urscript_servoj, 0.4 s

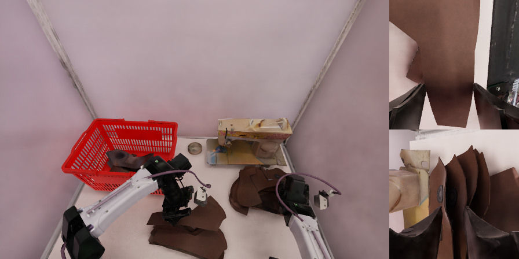R joints -16 61 37 -15 25 77, 301 -435 138, 56 -60 -58, -72 0 -69, 25. L joints -46 103 100 -81 27 46, 184 32 180, -29 -39 -87, -96 12 27, 57. Camera -68 -22 878, 71 -2 -71, -3 -100 0
servoj([-0.2743, 1.0694, 0.6507, -0.2610, 0.4408, 1.3441]) # right
rq_move(180) # right
servoj([-0.8115, 1.7999, 1.7459, -1.4079, 0.4661, 0.8054]) # left
rq_move(86) # left

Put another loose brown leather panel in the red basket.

servoj([-0.2773, 1.0804, 0.6580, -0.2292, 0.4112, 1.3284]) # right
rq_move(178) # right
servoj([-0.5955, 1.6761, 1.9174, -1.4552, 0.5623, 0.3732]) # left
rq_move(131) # left
